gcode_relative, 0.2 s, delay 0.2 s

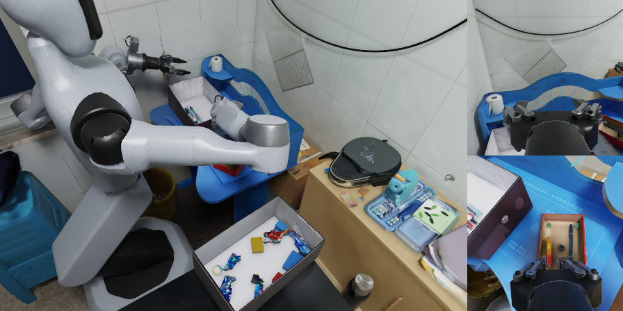R 444 15 92, 28 33 -90, 58 -80 -11, 22. L 417 331 302, 92 -24 -30, -25 -97 1, 90. Camera -18 -768 992, 35 59 -73, 86 -52 0

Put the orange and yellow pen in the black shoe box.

T1 G91 G1 X5.8 Y6.8 Z-22.2 A0.0 B0.0 C-0.4 S21.6
